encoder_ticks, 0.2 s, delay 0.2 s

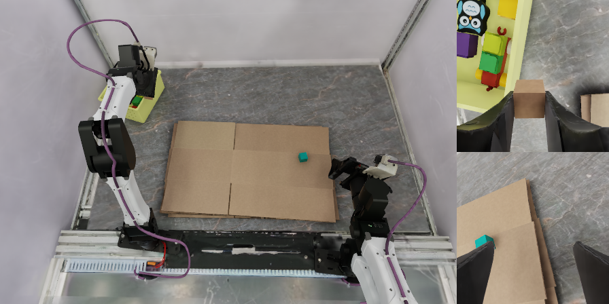R joints 2 34 7 13 3 23, 275 -288 117, 97 -1 -24, -10 -92 -38, 85. L joints 11 110 94 -35 3 14, 480 397 146, 62 7 -78, -3 -99 -11, 29. Camera -166 -6 977, 46 10 -88, 13 -99 -4
2072,2439,2125,2201,2077,2313,85,2169,3303,3120,1645,2077,2205,29

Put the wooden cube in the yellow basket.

2072,2439,2125,2201,2077,2313,85,2233,3410,3291,1629,2179,2298,0
